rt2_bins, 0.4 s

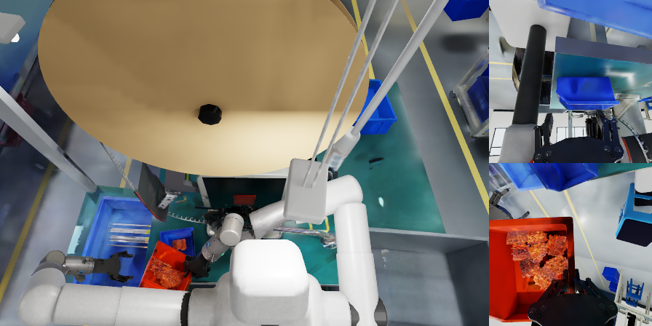R 107 241 525, -38 57 -73, -37 -82 -44, 7. L 153 485 385, 11 -69 -72, 97 22 -6, 72. Camera -36 45 1550, 47 2 -88, 2 -100 -1

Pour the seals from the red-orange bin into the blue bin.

0 133 160 83 164 164 114 255 128 128 128 128 128 128 0
